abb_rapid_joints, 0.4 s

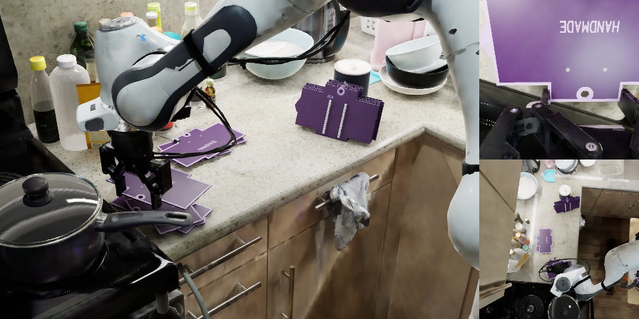R joints -11 39 31 -100 -25 132 -78, 636 181 58, -1 -1 -100, -94 -35 1, 79. Camera -243 638 764, 66 -52 -54, -62 -78 0
MoveAbsJ [-10.9,38.5,30.5,-99.6,-25.2,131.8,-78.3], vmax, fine, tool0;
g_MoveTo 79.1;

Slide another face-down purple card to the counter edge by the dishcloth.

MoveAbsJ [-14.0,34.7,28.8,-105.8,-22.5,135.7,-70.5], vmax, fine, tool0;
g_MoveTo 66.2;
